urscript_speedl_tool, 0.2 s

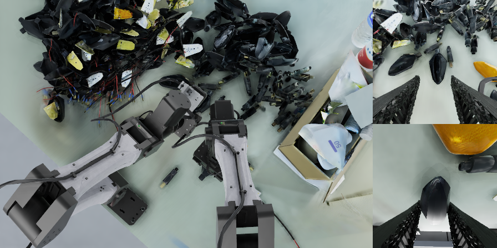R 63 1034 130, -14 97 -17, 77 0 -63, 49. L 7 983 281, 43 75 50, 76 0 -65, 60. Camera 1052, 0 97 24, 100 0 0

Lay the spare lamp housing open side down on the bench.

speedl(in_tool([0.000, 0.000, 0.002, 0.00, 0.00, 0.00]), a=5) # right
rq_move(150) # right
speedl(in_tool([0.006, -0.005, -0.002, 0.02, 0.02, 0.00]), a=5) # left
rq_move(93) # left
